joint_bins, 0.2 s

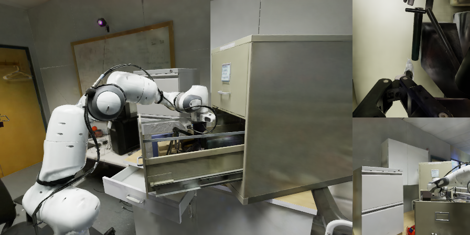R joints 10 18 -30 -93 9 109 26, 611 -170 215, -1 0 -100, 72 69 0, 66. Camera -175 -544 633, 81 53 -24, 53 -84 -5

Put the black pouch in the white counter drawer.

127 128 129 128 128 128 128 185
